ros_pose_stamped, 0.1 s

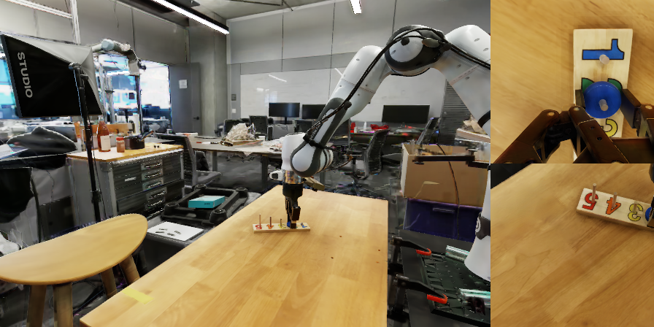R 574 -83 23, 0 0 -100, -56 83 0, 38. Camera 264 823 453, 48 -85 -20, -87 -49 0
pose: {position: {x: 0.5741, y: -0.0825, z: 0.0234}, orientation: {x: 0.291, y: -0.957, z: 0.001, w: 0.003}}
gripper: {position: 0.0378}

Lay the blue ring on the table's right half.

pose: {position: {x: 0.5680, y: -0.0814, z: 0.0429}, orientation: {x: 0.292, y: -0.956, z: 0.001, w: 0.003}}
gripper: {position: 0.0000}
